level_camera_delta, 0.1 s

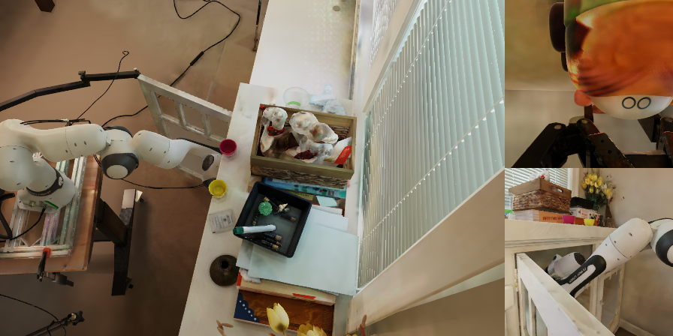R 127 1468 668, 85 52 -4, 5 0 100, 50. Camera 1150, 0 89 45, 100 -1 0

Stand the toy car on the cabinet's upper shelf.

R487494501500500501513
